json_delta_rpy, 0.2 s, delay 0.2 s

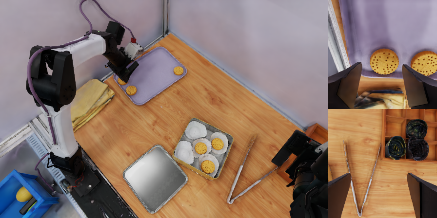R 468 -196 273, 82 -7 -57, 5 -98 19, 86. L 391 498 40, 32 -3 -95, -7 -100 0, 64. Camera 156 2 764, 31 30 -90, 71 -71 0

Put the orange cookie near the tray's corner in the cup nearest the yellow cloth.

{"left": {"position": {"x": 1.0, "y": -0.2, "z": 0.5}, "rotation": {"roll": 0.1, "pitch": -0.3, "yaw": 0.2}}}
